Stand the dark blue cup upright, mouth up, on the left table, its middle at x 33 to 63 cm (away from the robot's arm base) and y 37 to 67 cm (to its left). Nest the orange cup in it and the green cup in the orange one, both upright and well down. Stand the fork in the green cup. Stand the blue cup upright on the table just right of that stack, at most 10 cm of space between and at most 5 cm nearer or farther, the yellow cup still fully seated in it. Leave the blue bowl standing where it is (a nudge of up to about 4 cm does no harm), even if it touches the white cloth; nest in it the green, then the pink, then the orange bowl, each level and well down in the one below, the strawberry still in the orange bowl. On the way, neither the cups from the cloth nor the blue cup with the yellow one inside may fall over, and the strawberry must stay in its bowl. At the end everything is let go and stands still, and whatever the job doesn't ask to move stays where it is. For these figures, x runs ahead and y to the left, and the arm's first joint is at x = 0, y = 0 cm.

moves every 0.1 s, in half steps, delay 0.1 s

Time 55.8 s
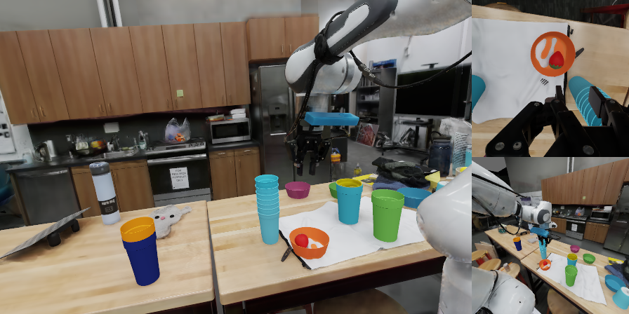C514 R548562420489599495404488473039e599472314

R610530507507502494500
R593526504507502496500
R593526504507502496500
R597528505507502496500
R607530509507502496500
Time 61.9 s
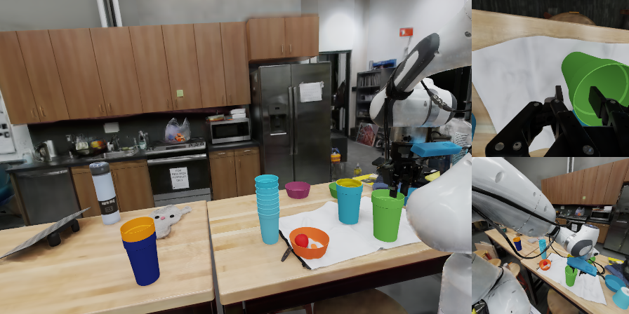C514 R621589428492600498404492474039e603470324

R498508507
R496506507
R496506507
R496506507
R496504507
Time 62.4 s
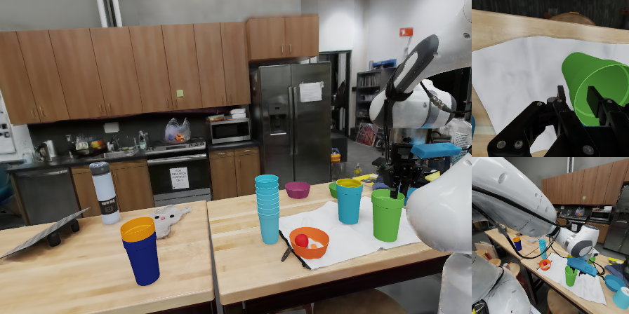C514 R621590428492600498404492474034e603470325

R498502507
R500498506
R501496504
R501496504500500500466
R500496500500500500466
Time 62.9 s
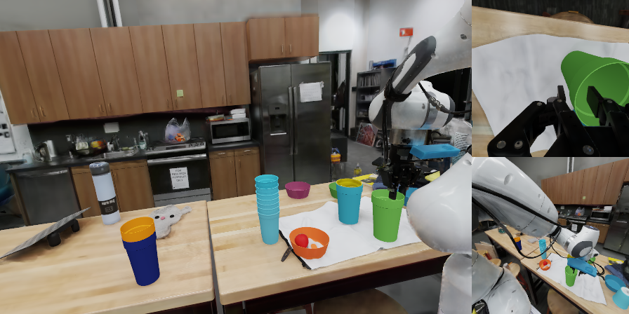C514 R621591429491600498404491473033e603470326

R499498498500500500468
R499500498500500500479
R499500498500500500489
hold
hold
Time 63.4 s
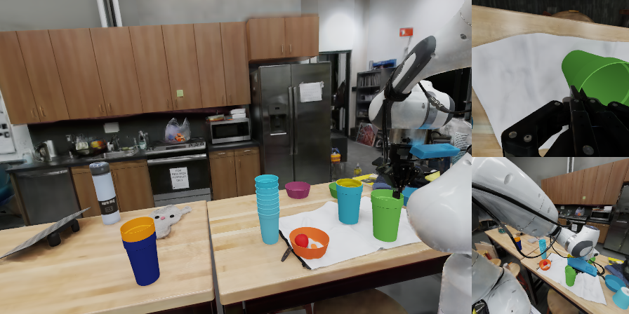C514 R621590429491600498404491473003e603470326

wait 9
R499488496
R499476496
R483452492
R468432489
R446426485
R427428479
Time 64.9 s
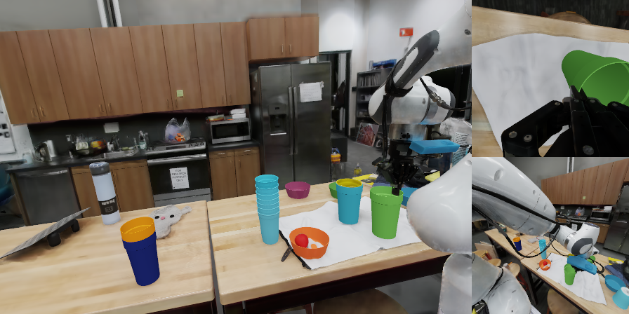C514 R619586428490600498404490472003e603471323

R422438477
R415450473
R411462467
R406470465
R426480467
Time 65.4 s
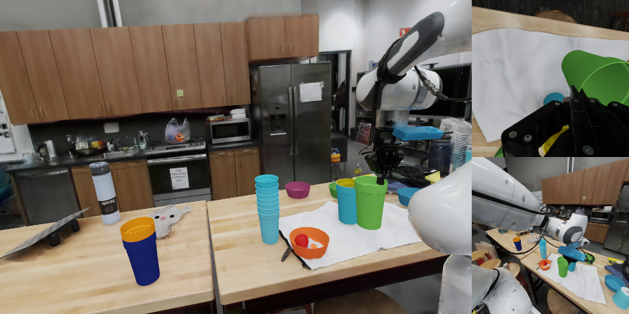C514 R604576425491600498405491471003e602472313

R427480469
R424478468499506498498
R413476467499506498498
R429480471
R427480471
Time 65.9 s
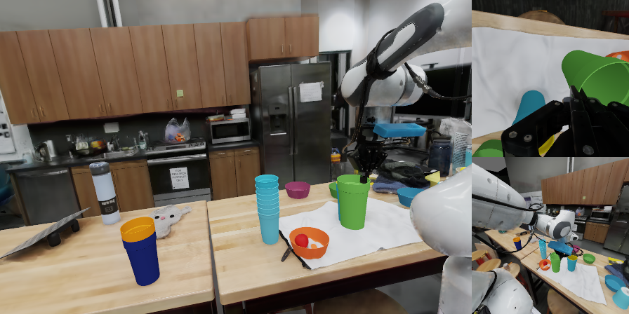C514 R589572421491600498405490472003e602474307

R425478470
R416476468
R431482472
R430480473
R426480474
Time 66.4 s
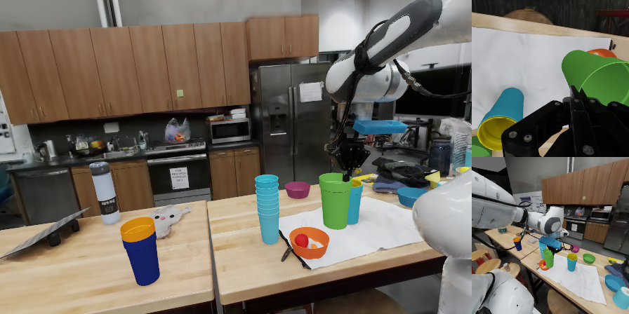C514 R575568418491600498405490472003e603475304

R417478472
R433480478
R430476481
R426472482
R413470481
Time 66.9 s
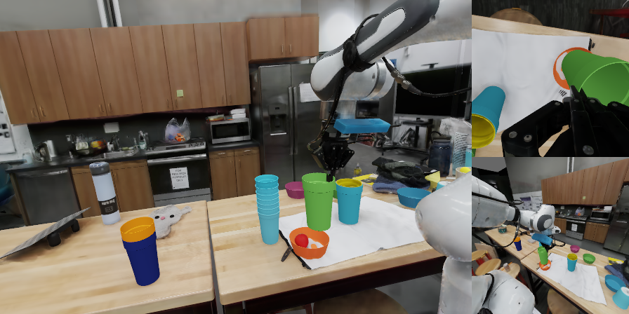C514 R561565414490600498405490472003e603476302

R428476483
R427476486
R423478487497504497498
R411476488497504497498
R426480490497504497498
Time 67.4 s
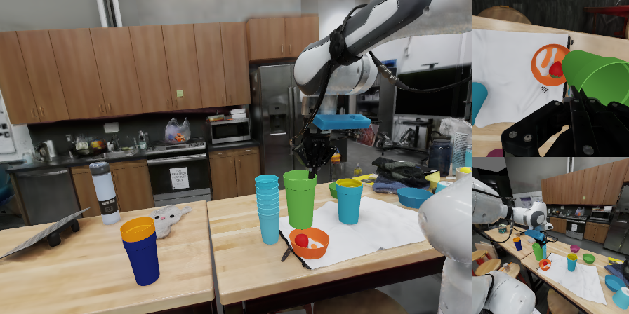C514 R547561410490600500405490472003e603476302

R422480491497506497498
R419480492495506497498
R408478491495506497498
R423482493495504497498
R421482492495504497498
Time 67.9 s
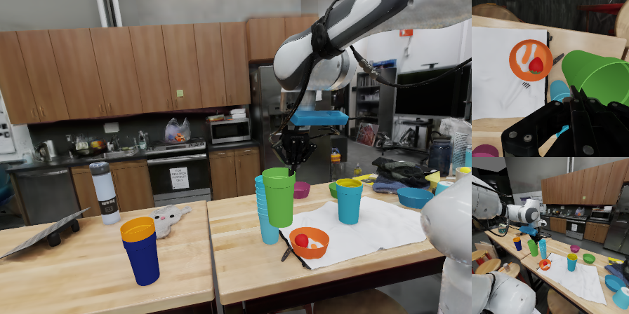C514 R532557408490599500405490472003e601474306

R417480493495504497498
R406478492497504497498
R421482494497504497498
R419482494494504495498
R415482495495504497498
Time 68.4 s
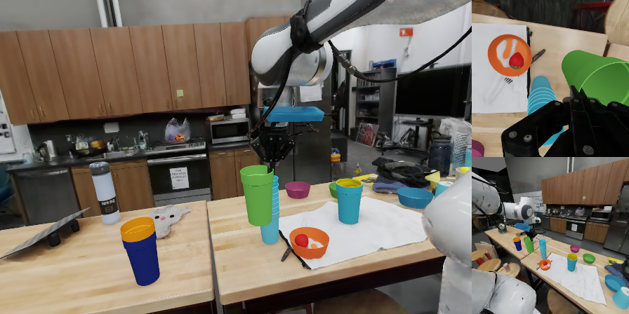C514 R518554406490599500405491471003e598472311

R405478496495504497498
R420482496495504497498
R418482497495504497498
R414482498494506495498
R406478498496506495498
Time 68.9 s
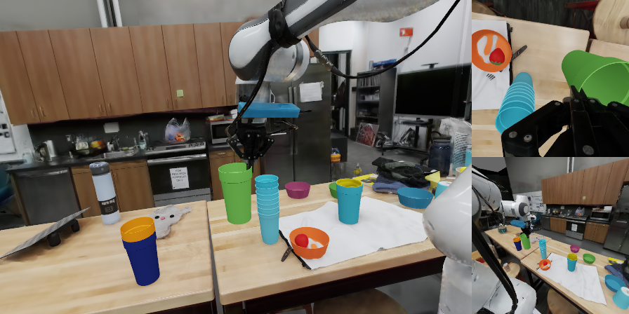C514 R504550405489599499405490472003e593471318

R421482500496504495498
R420482504498504494498
R418482505498504494498
R408480506498504494498
R424484503498504494498
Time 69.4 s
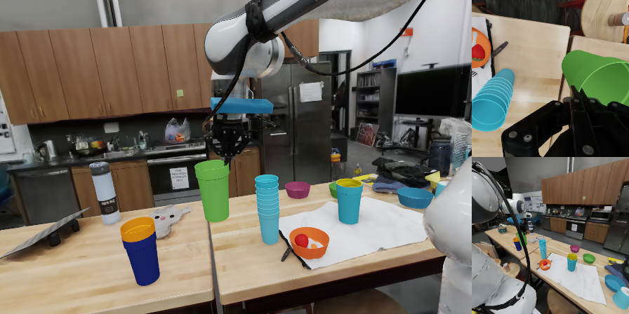C514 R489546404489599499405489472003e588470327

R421484506498504494498
R415482508498504494498
R406478506498504494498
R421482506
R417484508
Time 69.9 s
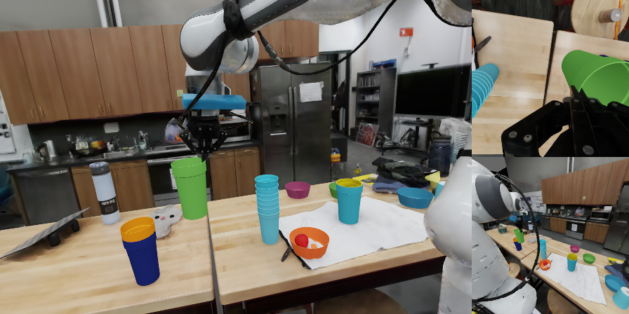C514 R474543403490599499404490472003e582471337

R412486511
R401484510
R417488508
R413492509
R410494512
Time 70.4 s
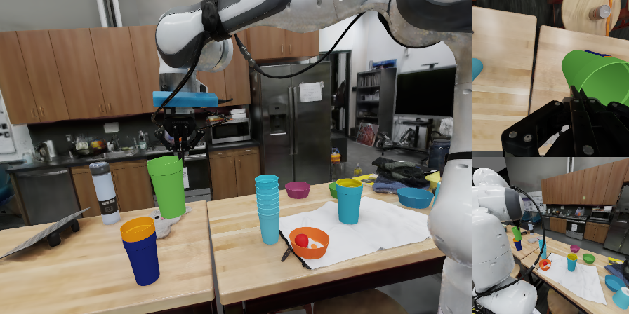C514 R459541403490600499404491472003e573474348

R403494511
R415496510
R424500510
R432500511
R441500511
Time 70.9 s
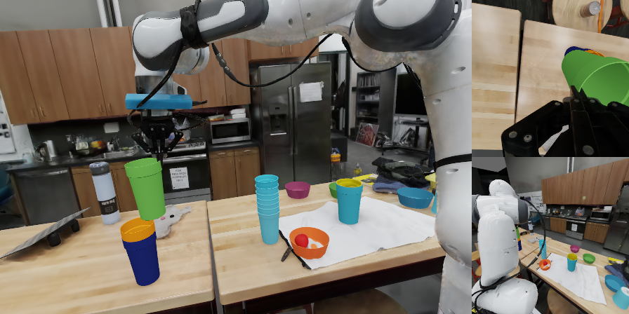C514 R446541403491600499404491472003e563480358

R448498509
R457498510
R464496511
R476496511
R478496511
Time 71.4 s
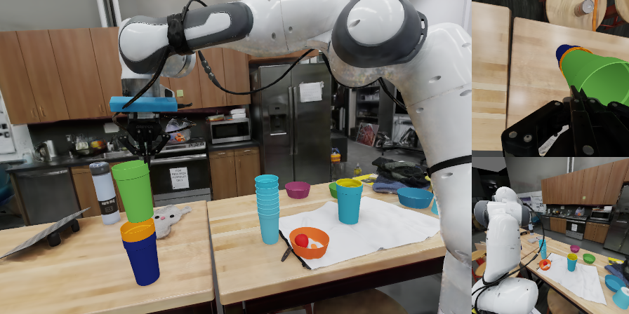C514 R438542403491600498404491472003e556486363

R480496510
R478496511
R478498511
R482498511
R489498512
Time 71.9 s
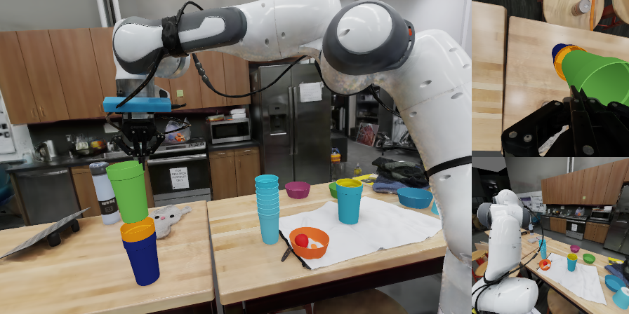C514 R434542403491600497405491472003e553488364

R493498512
R497496511
R499496511
R499496511
R498498509
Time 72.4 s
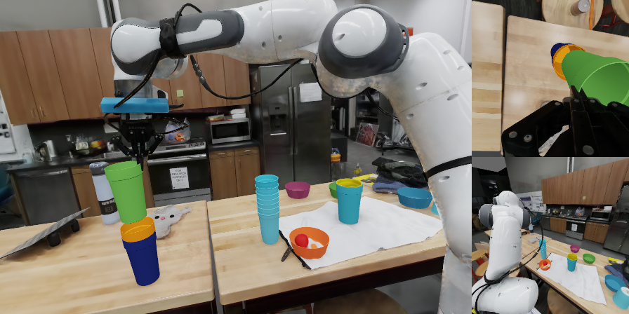C514 R433542404491600497404491473003e552490365

R497500505
R499500502
hold
hold
hold
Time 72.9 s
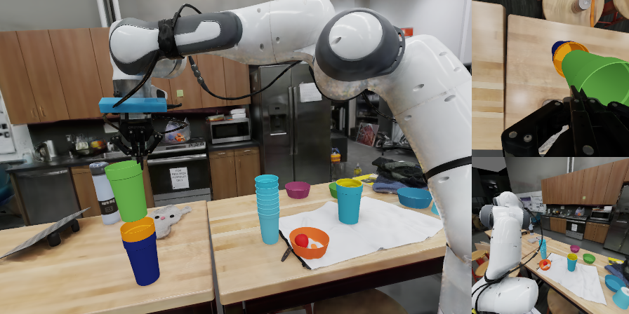C514 R433541405492600498404492474003e551491365

hold
R502514499
R502530499
R502558499
R502582499
R504600499
R506606498
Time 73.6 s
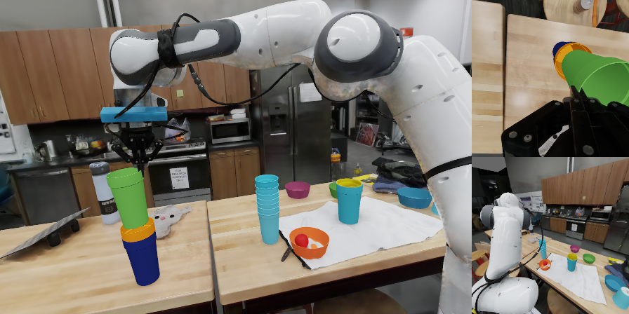C514 R432548405493600498404493474003e551491366

R510606497
R512596499
R512570499
R512560499
R512550499
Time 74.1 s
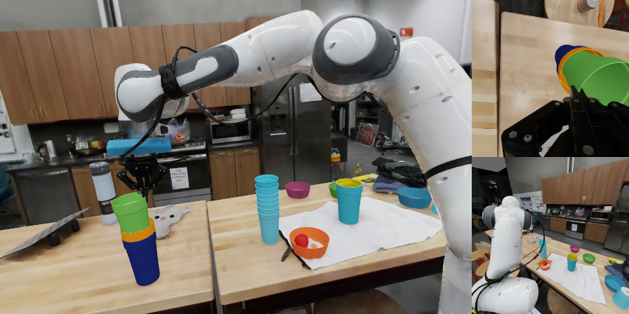C514 R432566404493600497404493474003e551492367

R510546499504500505498
R510542499
R511536501
R511530501
R511526501
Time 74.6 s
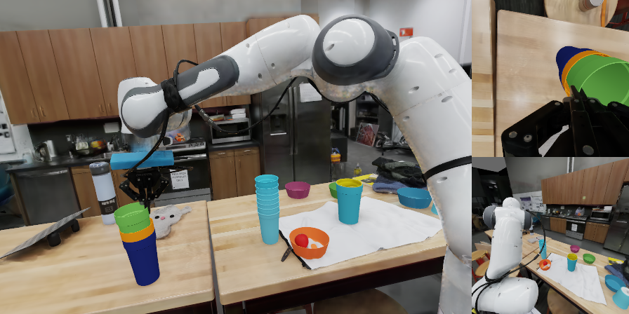C514 R432573404493600498404493473003e551492367

R511526501
R509526502
R509526502
R508520500
R506514500
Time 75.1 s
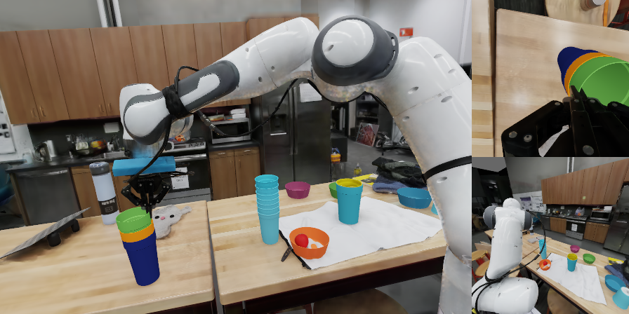C514 R433577404493600498404493473003e551492368

R506510500
R507508502
R507506502
R507506502
R508506500
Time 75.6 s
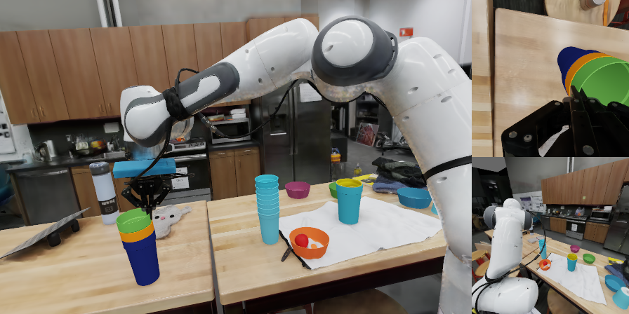C514 R433578404492600499404492474003e551492368

R508500498
R509498495
R505500496500500500526
R501500498500500500526
R499500498498500501524
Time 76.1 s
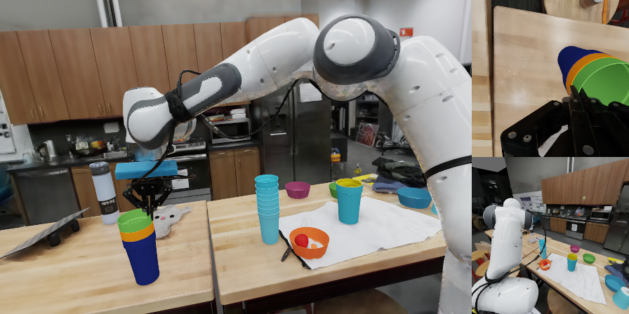C514 R433579405491600499404491474009e552491368

R499498498498500501514
R498498499498500501505
R498498499
R497496497
R497498497
hold
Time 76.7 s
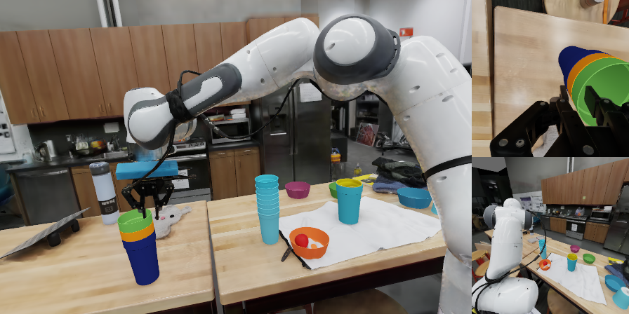C514 R433579405491600499404491474029e552491368

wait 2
R500486500
R502474499
R513452509
R525434516499500498500
R549436532499498496500
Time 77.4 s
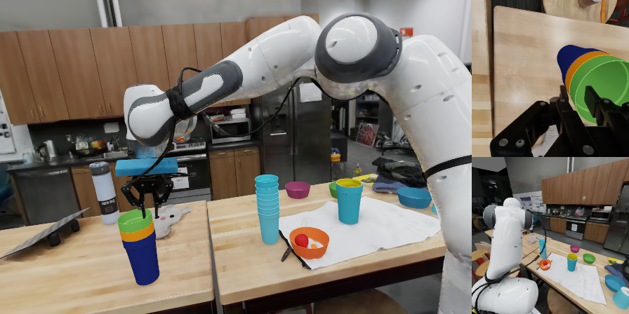C514 R433576406490600499404490474029e553490368

R565444544500498494500
R564462542498496494500
R571486544498496492500
R575504545498496492500
R582514547500496492500
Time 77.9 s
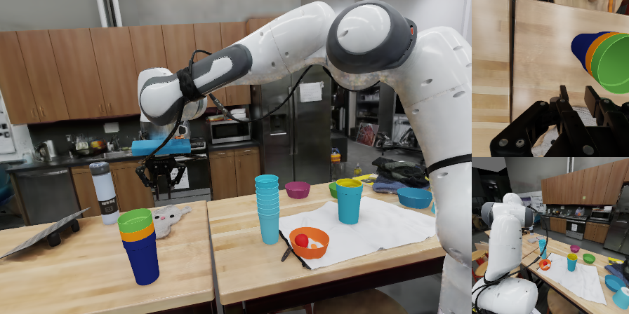C514 R443567415492600500403492475029e558487367

R571512538500496494500
R572512540500496494500
R574510541500496494500
R579512548501496496500
R566510541
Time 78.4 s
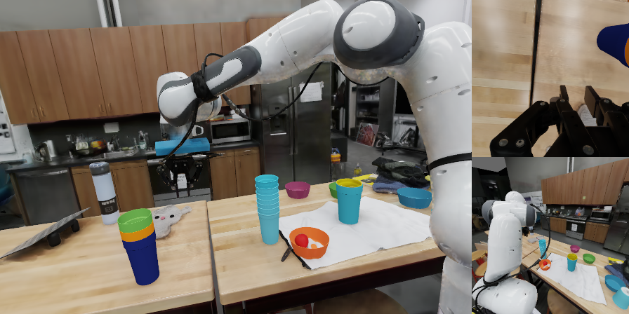C514 R455571424496600500403496475029e563485367

R569512543501496498500
R571512544503496497500
R577514549503496495500
R564510540
R564510542
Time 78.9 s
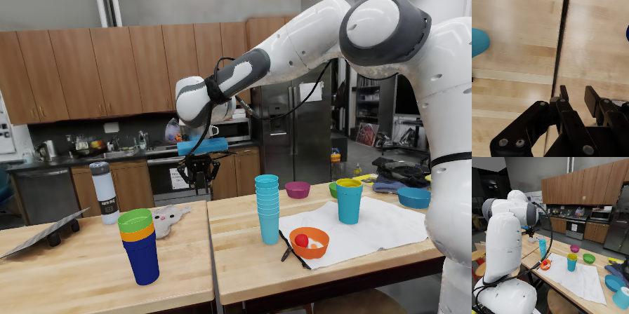C514 R468574433499600500403500475029e567483368

R567512543501496498500
R574514547
R561512538501496498500
R564512540
R566512541503496497500
